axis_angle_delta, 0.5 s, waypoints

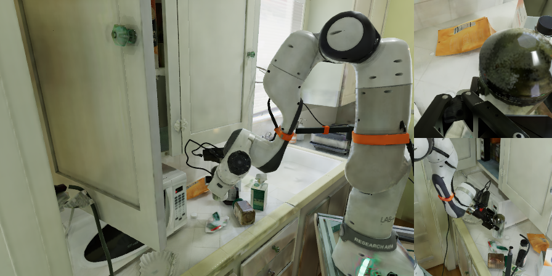R 482 -191 206, 37 -71 -60, -87 -48 4, 68. Camera 251 682 684, 30 -91 -30, -95 -31 0

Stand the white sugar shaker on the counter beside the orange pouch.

position: 6.8 -2.9 -4.9; rotation: 0.11 -0.18 0.98 10.5; gripper: 2.9
